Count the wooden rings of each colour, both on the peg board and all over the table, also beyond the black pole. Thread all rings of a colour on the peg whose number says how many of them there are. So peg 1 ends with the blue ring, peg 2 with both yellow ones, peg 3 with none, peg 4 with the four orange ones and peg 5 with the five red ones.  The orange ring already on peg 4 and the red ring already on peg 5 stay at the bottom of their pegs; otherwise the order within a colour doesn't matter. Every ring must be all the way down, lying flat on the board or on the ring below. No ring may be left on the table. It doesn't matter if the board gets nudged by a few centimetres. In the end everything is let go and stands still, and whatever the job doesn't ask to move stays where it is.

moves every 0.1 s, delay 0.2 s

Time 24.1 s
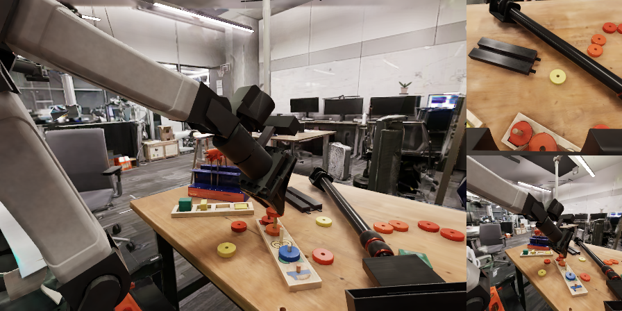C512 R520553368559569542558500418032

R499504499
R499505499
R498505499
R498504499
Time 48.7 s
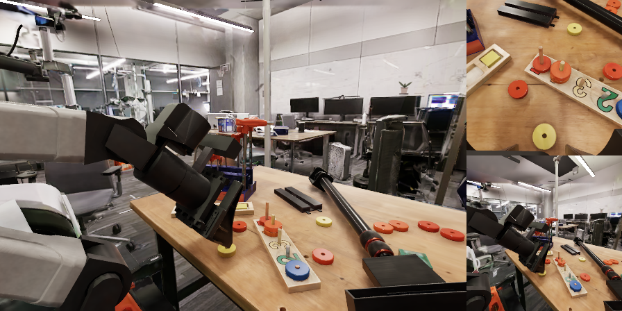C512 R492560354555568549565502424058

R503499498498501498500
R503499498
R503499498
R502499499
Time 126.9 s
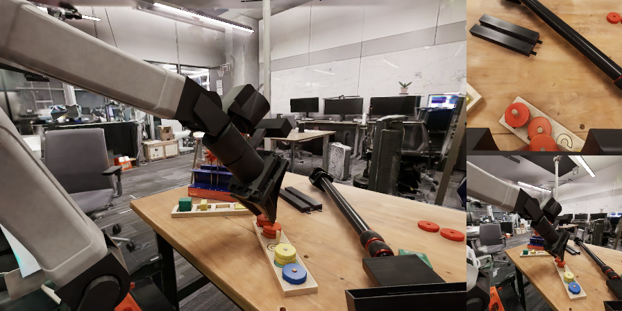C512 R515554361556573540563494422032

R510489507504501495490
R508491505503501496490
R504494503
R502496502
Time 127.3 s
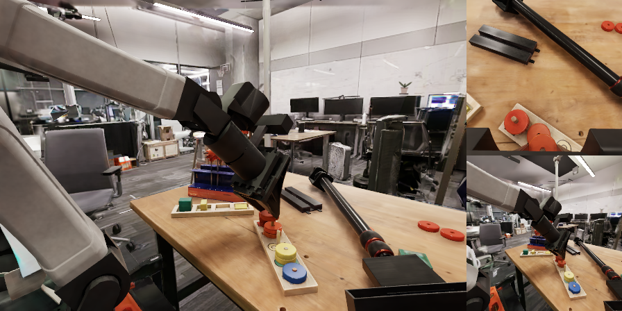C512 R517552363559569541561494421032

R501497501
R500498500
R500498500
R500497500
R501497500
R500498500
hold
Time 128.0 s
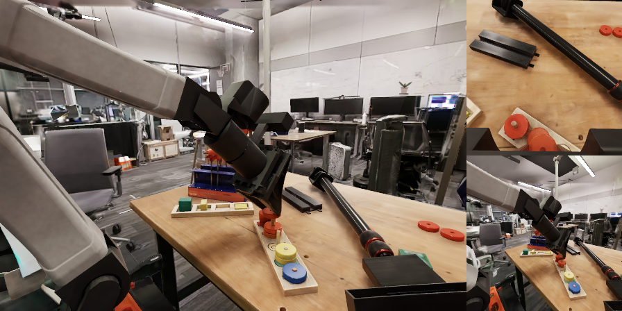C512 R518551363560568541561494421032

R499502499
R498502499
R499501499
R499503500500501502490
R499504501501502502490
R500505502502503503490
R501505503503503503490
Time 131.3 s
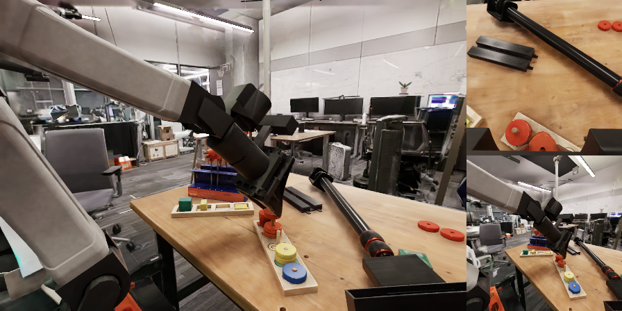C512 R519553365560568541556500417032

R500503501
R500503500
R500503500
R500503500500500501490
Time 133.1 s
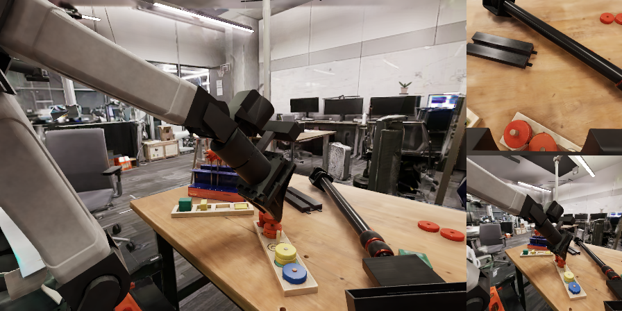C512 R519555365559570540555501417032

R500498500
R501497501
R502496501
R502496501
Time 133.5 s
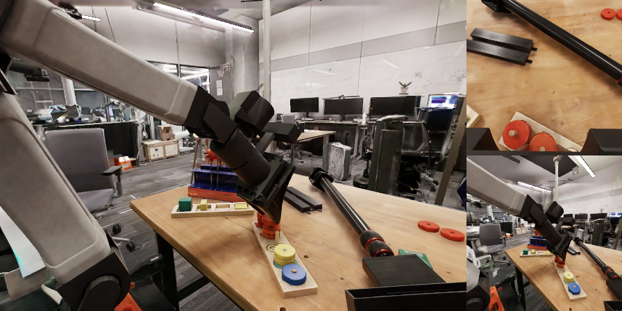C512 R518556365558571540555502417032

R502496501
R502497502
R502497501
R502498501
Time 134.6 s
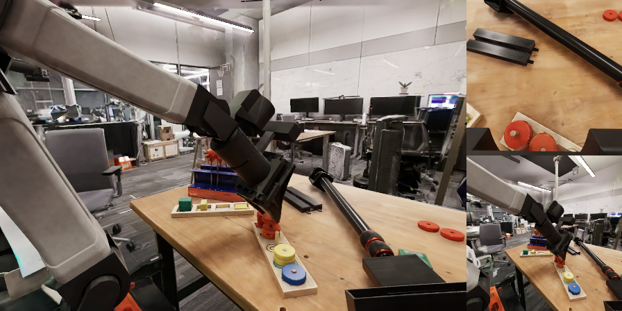C512 R518555365557571541557502418032

R501506502499493498490
R501505502500495498515
R501504501500496498515
R501504501500497498515
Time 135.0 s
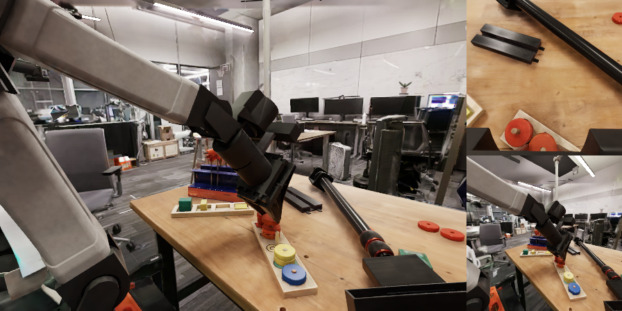C512 R518556365554572544563501422032

R501504501500497498500
R501505500
R500506499
R498506498
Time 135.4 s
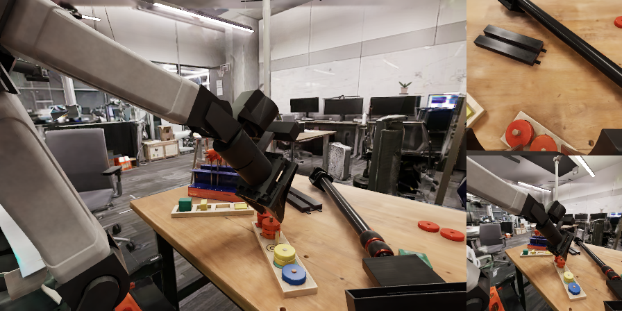C512 R519556366554570546565500424047

R499504499
hold
hold
hold
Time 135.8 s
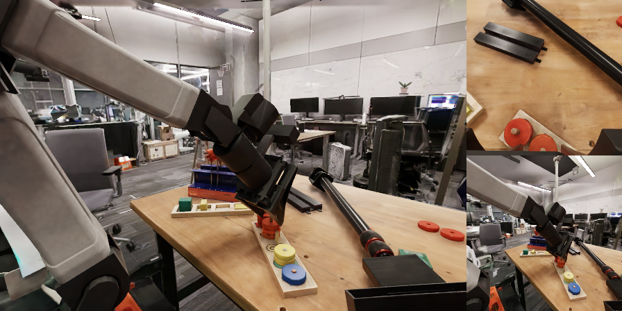C512 R518557365554571546565500424047

hold
R499487500
R499473500
R510460501500505500500
R522449503501509500500
R534460503501514500510
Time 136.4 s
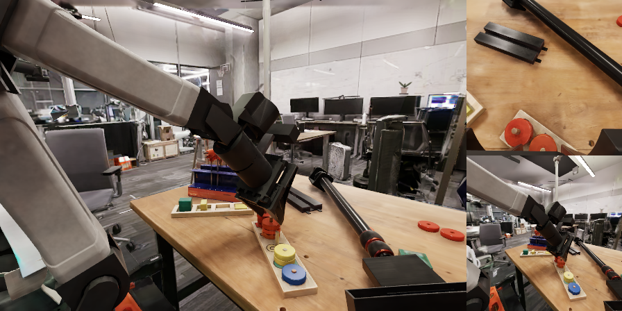C512 R519555366553571546565500424047

R538480499499519502510
R535498495497521504506
R537502495497522504500
R541496496499523502500
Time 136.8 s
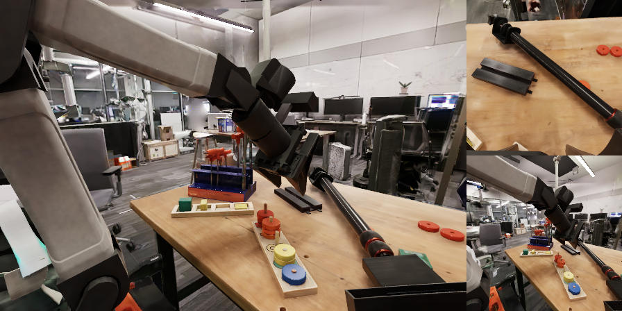C512 R530544370560567543559500419059

R544491497500523500500
R546491498500524499500
R546494498500524498500
R546496498500523498500
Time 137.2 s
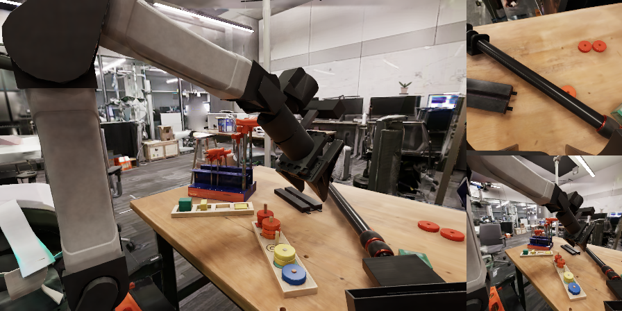C512 R543546370564570531544500410058

R545500497500523498500
R547500497501523498500
R547501498501523498500
R533498497500518498500
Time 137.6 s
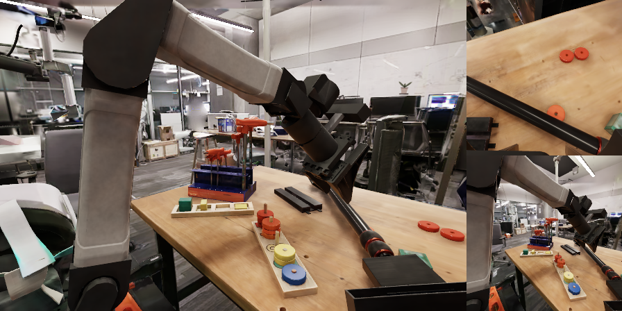C512 R558549372569570517525500403058

R527503496500516499500
R521508495499514499500
R523510496499513499500
R521511495499512500500
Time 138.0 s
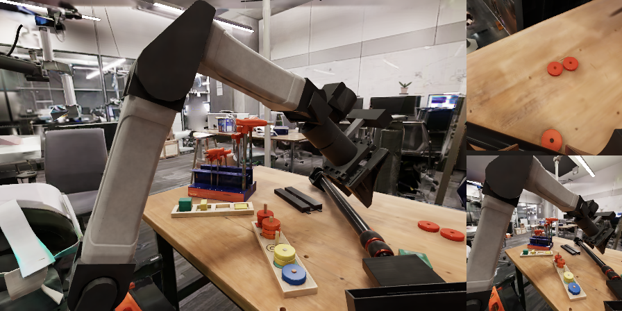C512 R568552373572569509513500401058

R519506496500511499500
R517500497501509497500
R513498497501507497500
R512497498501506497500
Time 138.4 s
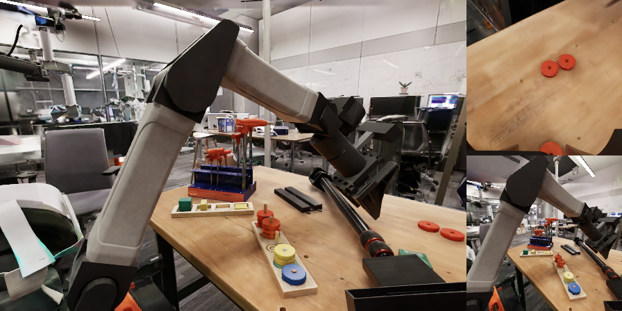C512 R572558373571570503506499400058

R514498499501505497500
R514498499501505496500
R515498499501505496500
R513497500501505496500
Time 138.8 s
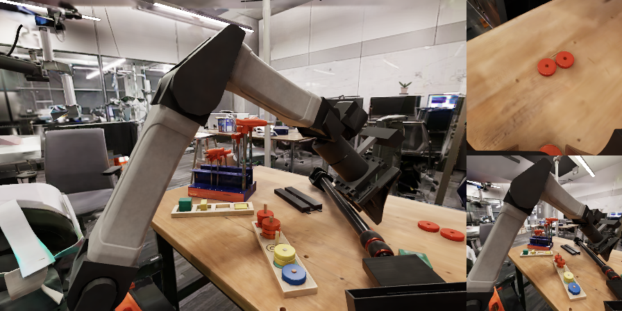C512 R574561372570571502504498400058

R512495500501504496500
R510494500501504497500
R509493499501504497500
R509492499501504497500
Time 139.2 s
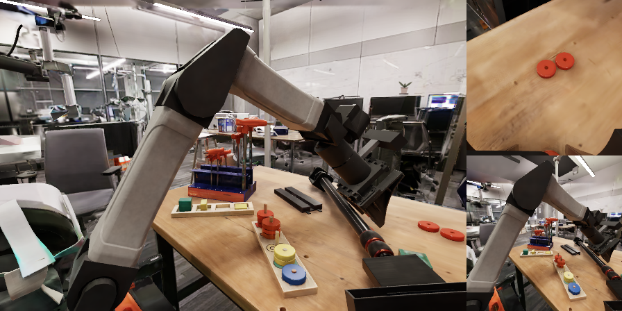C512 R575562372571571502504499400058

R509492500501504497500
R508493500500504497500
R505494499500503498500
R501497499
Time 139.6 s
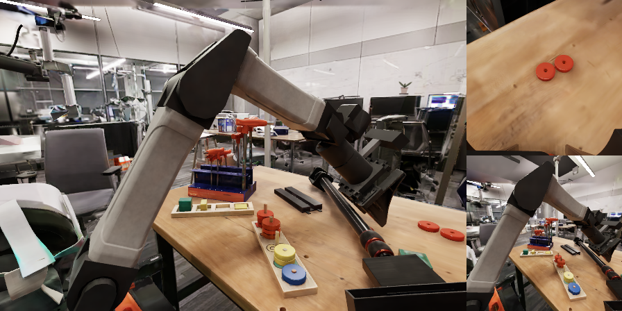C512 R576562372572570501502499400058

hold
hold
hold
hold
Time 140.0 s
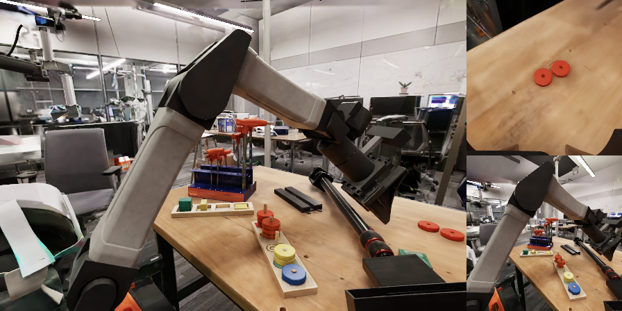C512 R577560372573568499499499400058

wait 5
R494497498500501505500
R490492497500503510500
R486490496500505516500
R482493494501506521500
R475502491501506526500
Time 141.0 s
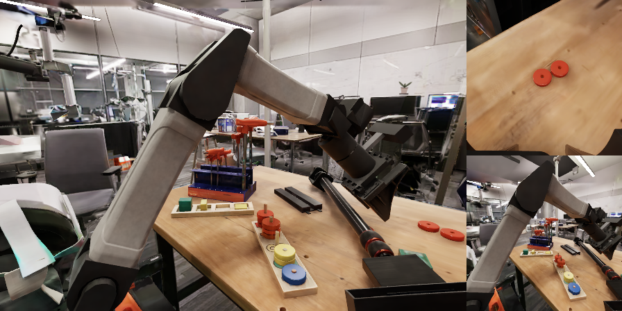C512 R577557372571570498498499400058

R469510487500507530500
R466515487500505529500
R465515490500504526500
R464513492500503522500
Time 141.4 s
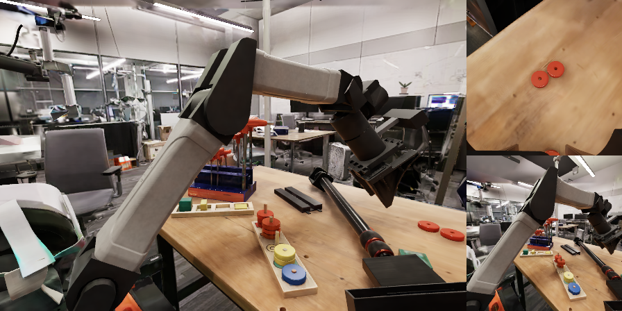C512 R577552372559581495490501401058

R472510496500502516500
R479508498501501512500
R486507499501500508500
R490506500502499506500
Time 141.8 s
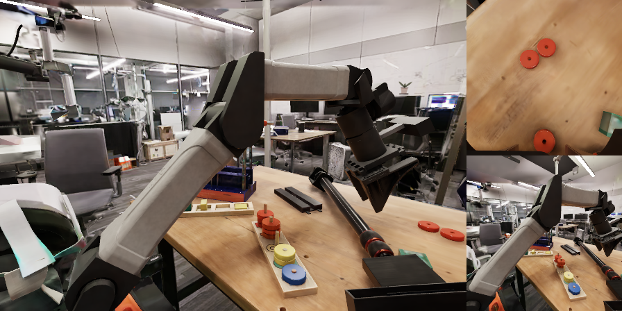C512 R572553370547588492487498401058

R493506501502499505500
R493505501502499504500
R495505500501500504500
R496504499
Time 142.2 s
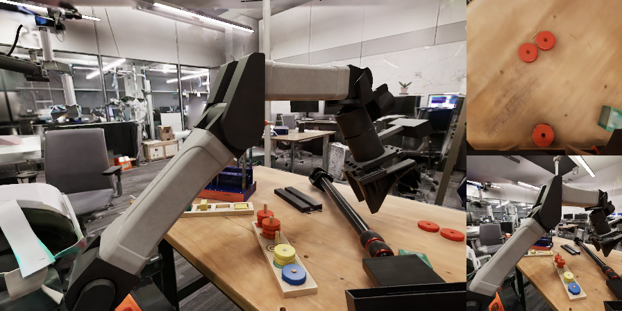C512 R570553370544589493487499401058

R498504499
hold
hold
R502498501
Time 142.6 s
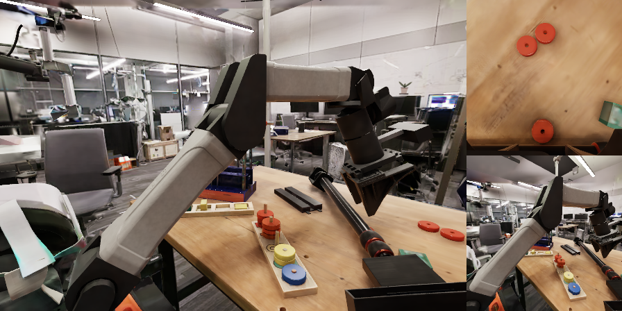C512 R568555370541591493487498401058

R502497501
R502497501
R501499500
hold
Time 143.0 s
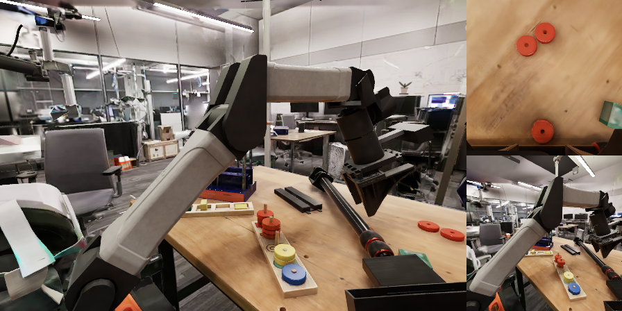C512 R568555370541591493487499401058

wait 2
R501504499
R503507499500500502500
R505513499500500503500
R507517498500500505500
R505519498501500506500
R503517498501499506500
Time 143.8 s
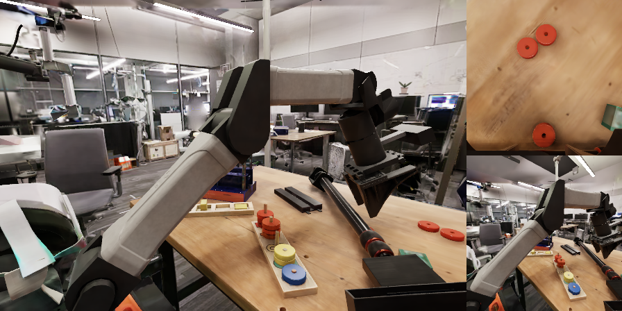C512 R570558370540592493486499401058

R499510498501499504500
R498508500501498504500
R498507501501498503500
R499508501500498503500
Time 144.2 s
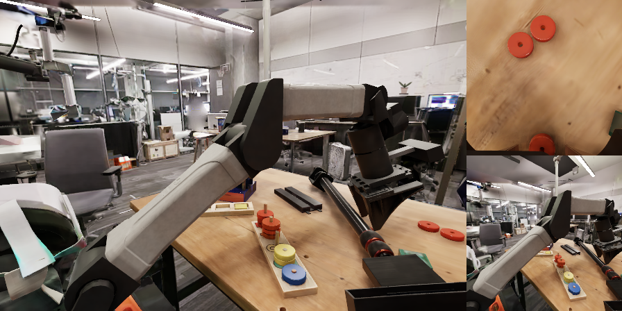C512 R572563369536593493485498401058

R499509500500498503500
R499508499500499503500
R499506499
R500504499
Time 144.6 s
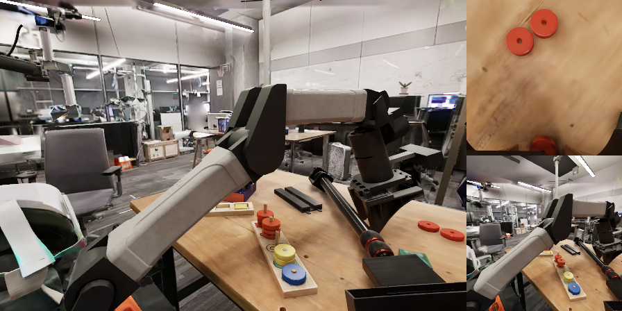C512 R571566369533594493486498401058

R500504500501499502500
R500504500
R500505500
R499503499
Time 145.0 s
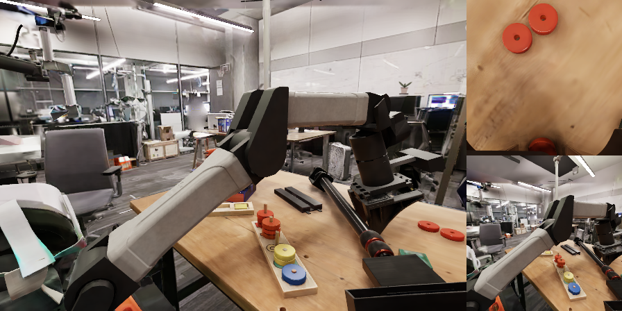C512 R571567369532595494486498401058

hold
hold
hold
hold
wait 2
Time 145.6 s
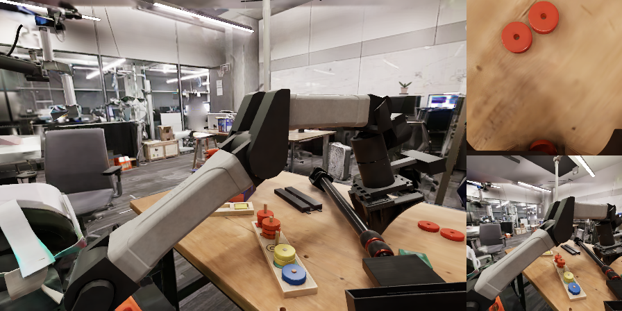C512 R571568369531595494486499401058

hold
hold
hold
R499502500
R499503500
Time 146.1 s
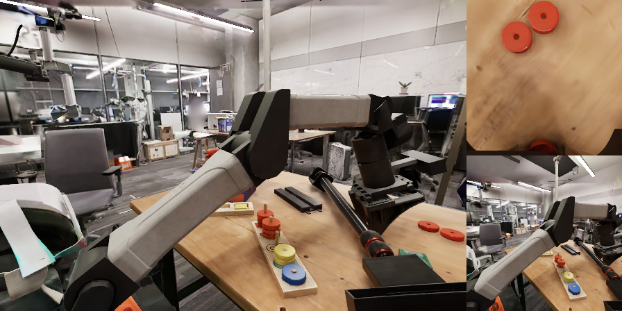C512 R571568369531595495486499401058

R499502500500499500460
R500501500500499500460
R499501499499500500460
R500501499499500500468
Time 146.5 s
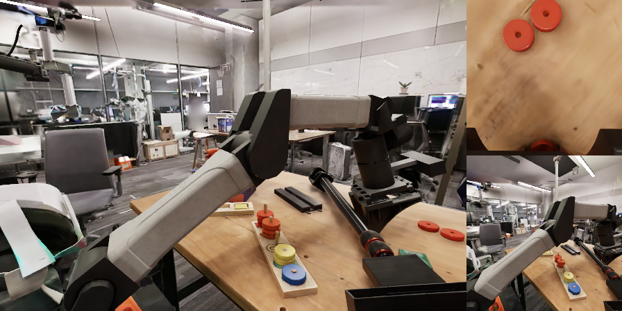C512 R571568370530595496487500401038

R500501499499500500468
R500501499499500500468
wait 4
R507499498498500497490
R513497497498500494490
R520496496498500490490
R525496496498501488490
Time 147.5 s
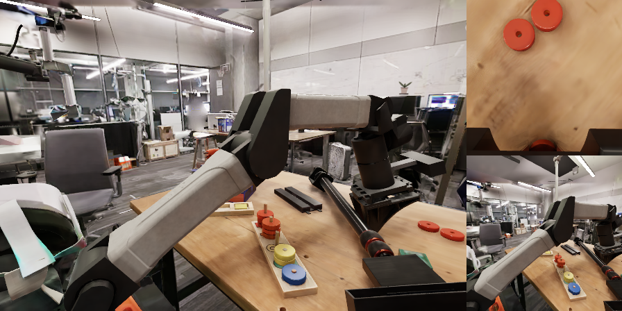C512 R571568369530595496487500401032

R529496496498501487490
R531496496498501486490
R529496496498502487490
R525497497499502489490
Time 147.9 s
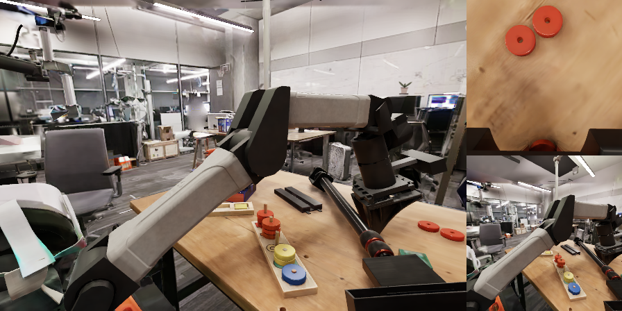C512 R573568369534594495488499401032

R526497497499502489490
R525497497500502489490
R524497497500502490490
R521497498500502491490
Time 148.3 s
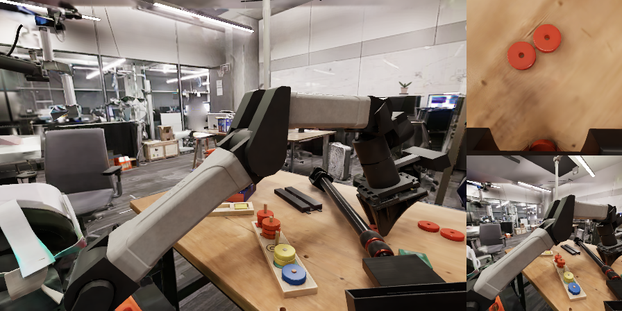C512 R578568368541591493488498401032

R520497498500502492490
R516498498501501494490
R513498499501501495524
R512498500501501495524
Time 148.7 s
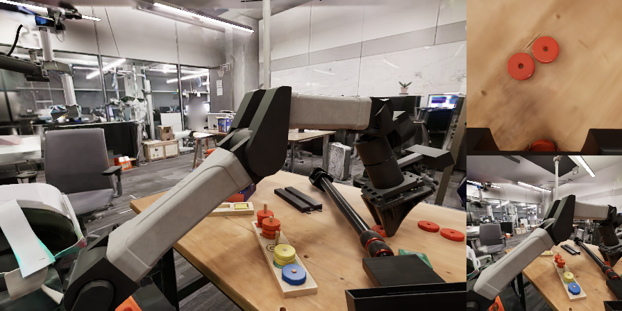C512 R580567368544589492488497401032

R510498501501501496523
R510498501501501496500
R509497501502501496500
R508497501502501497500
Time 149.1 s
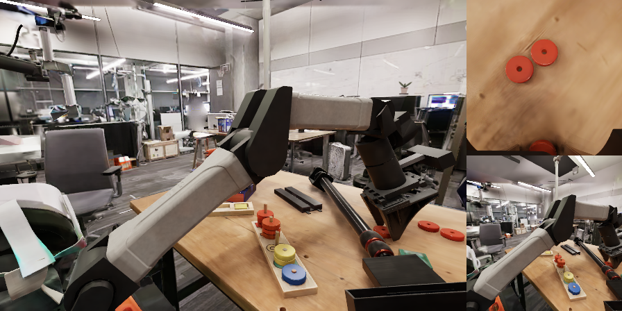C512 R581568367545589492488497401056

R507497502502501497500
R507497501501501497500
R507497501501501497500
R507497501501501497500
R504497501
R499497501
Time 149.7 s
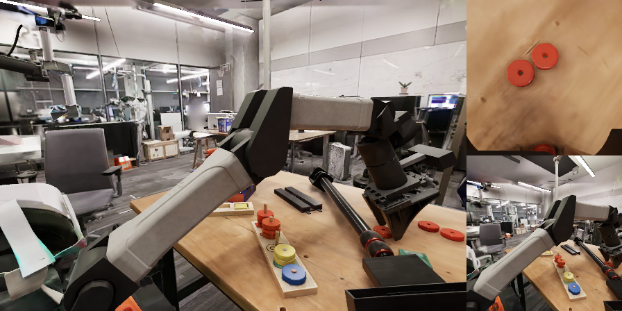C512 R583568367548588493487499401056

R495497501
R493498501
R493499501
R493499500
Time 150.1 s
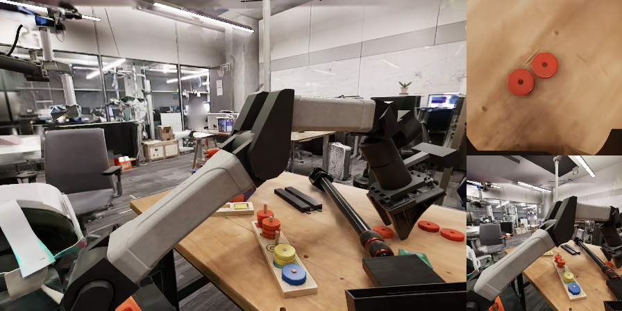C512 R585567367549587493487499401056

R493499499
R494500499
R494500499
R496499499
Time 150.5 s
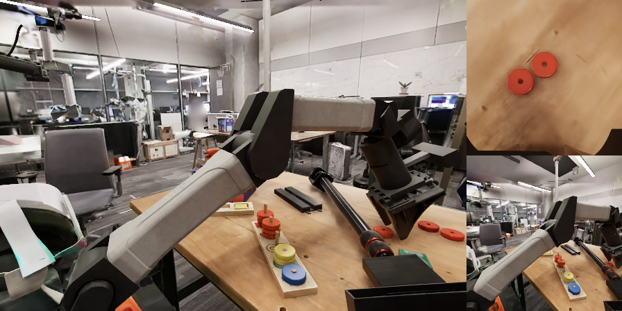C512 R584567367548587493487499401056

R498499500
hold
hold
hold
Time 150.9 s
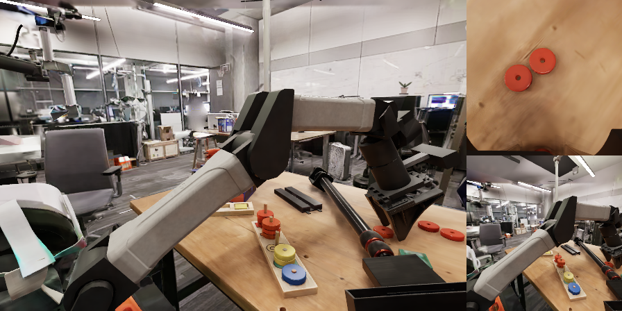C512 R583567367547588492487498401056

R499486501
R497474501500500499500
R485461502500500492500
R470461502499500488500
R456471503497499484500
R474463513501499473500
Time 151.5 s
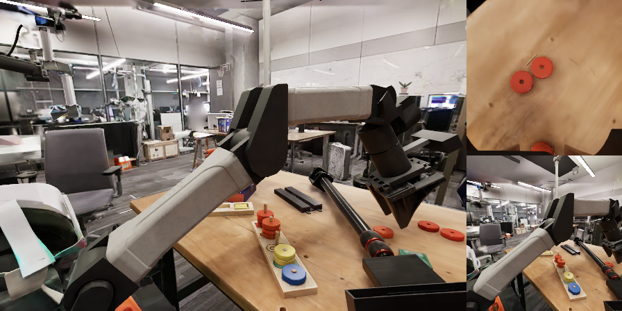C512 R576562364545589488486494401056

R495462518505499469500
R515475517506500475500
R527489513506500482500
R531500509505501487500
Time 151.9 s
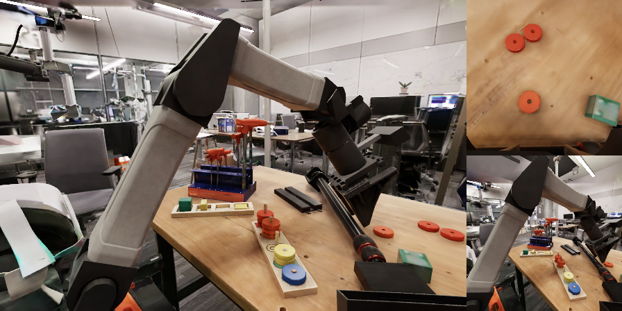C512 R563557365557581487488493401056

R524506505503501491500
R520511502501501495500
R517516500
R516518499
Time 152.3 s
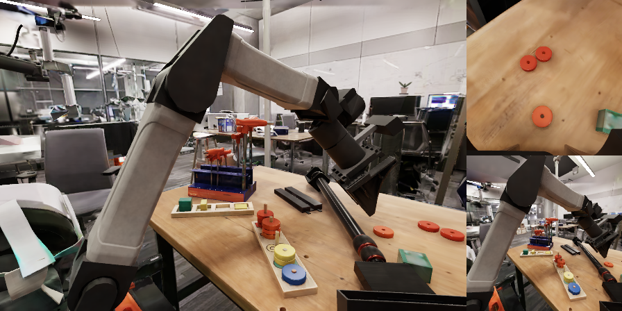C512 R569554369566574491487499401056

R517514500
R518509501501500497500
R520506502501500496500
R519502503502499495500
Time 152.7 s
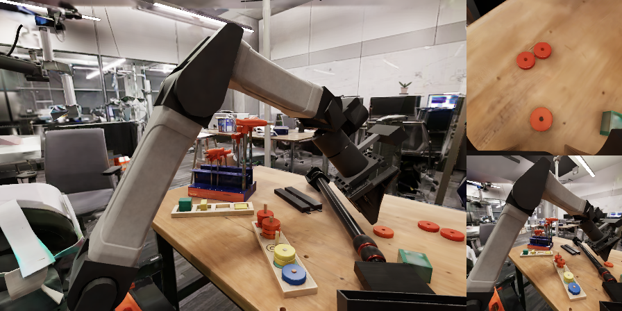C512 R570560368564576489486497401056

R518499503502499495500
R516498503502499495500
R514498503501499495500
R514498503501499496500
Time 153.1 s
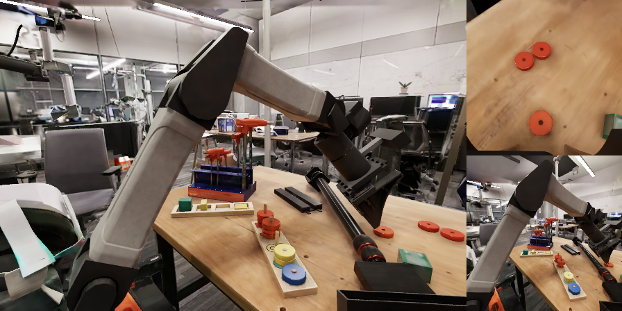C512 R571561368564576489486497401055

R513499503501499496500
R511499502501499497500
R508500501
R505499501
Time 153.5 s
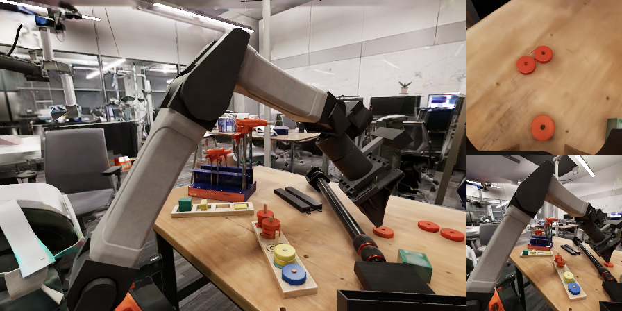C512 R573561369566574489486498401056

R502499502
R500499502
R499501501
R498501501
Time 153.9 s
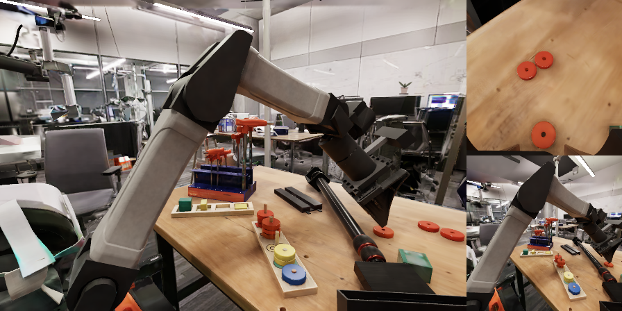C512 R575560369567573490486499401056

R498501501
R498501501
R498501501
R498501501
R498501501
R498501501
hold
R500503500
R501505499
R502507498
R503509498
R505510498
R506511497
R507511497
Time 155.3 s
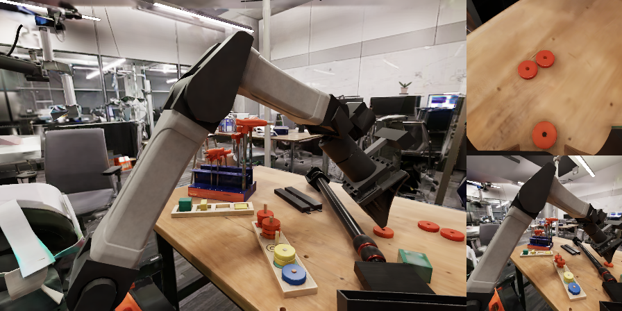C512 R575562369567574490487499401056

R507510497
R507509497
R507509498
R507508498
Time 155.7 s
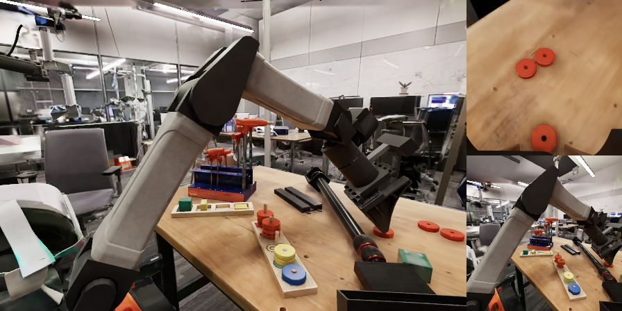C512 R576565368566574490487499401056

R506507498
R505506498
R505504498
R504503498
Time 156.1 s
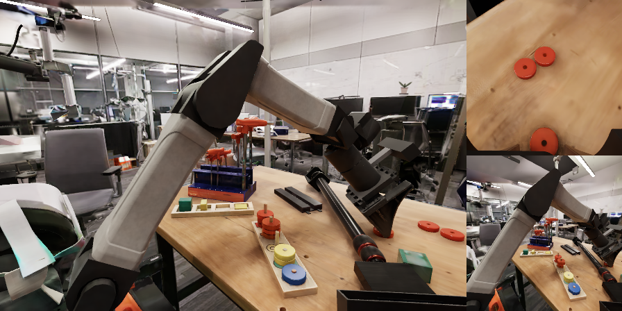C512 R577566368566574490487499401056

R504502498
R503502498
R503502497
R503502497
